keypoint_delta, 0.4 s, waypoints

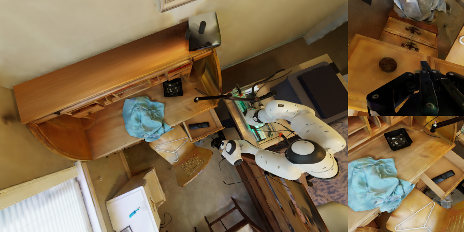R 385 1158 -53, -23 86 46, -74 15 -65, 0. Camera 1063, 0 99 15, 100 0 0

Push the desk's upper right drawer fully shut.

R499499504498501497505499503
